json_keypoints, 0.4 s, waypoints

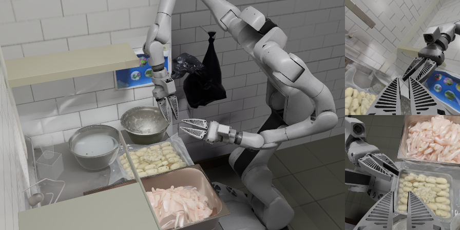R 383 -22 276, -15 28 -95, 98 17 -11, 35. L 344 32 265, 87 -46 20, -47 -63 61, 24. Camera 897 1425 1345, -28 -78 -56, -94 34 0
{"right": {"points": [401.2, -55.8, 389.3, 355.8, -26.7, 278.5, 410.2, -17.4, 272.6]}, "left": {"points": [239.8, 87.1, 241.4, 333.8, 18.6, 278.2, 354.3, 46.3, 251.5]}}

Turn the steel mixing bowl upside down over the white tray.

{"right": {"points": [405.0, -56.8, 371.8, 347.6, -53.8, 262.7, 391.1, -18.4, 255.5]}, "left": {"points": [244.4, 50.5, 221.2, 337.9, -22.1, 250.4, 353.8, -3.0, 214.3]}}
